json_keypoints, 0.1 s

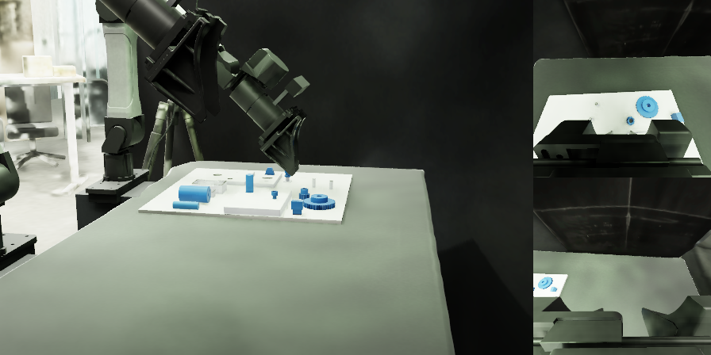R 337 -243 236, 75 2 -66, 3 -100 1, 73. L 386 226 63, 72 -4 -69, -5 -100 -1, 32. Camera 558 -1025 333, -17 96 -22, 98 18 0
{"right": {"points": [246.2, -244.8, 315.2, 335.0, -196.3, 235.7, 338.0, -289.5, 236.9]}, "left": {"points": [299.1, 230.5, 145.7, 384.2, 200.3, 62.6, 387.0, 252.2, 62.9]}}

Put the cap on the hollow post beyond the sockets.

{"right": {"points": [246.2, -244.8, 315.2, 335.0, -196.3, 235.5, 337.9, -289.5, 236.6]}, "left": {"points": [307.2, 217.1, 149.2, 393.4, 182.5, 69.0, 398.8, 233.8, 69.2]}}
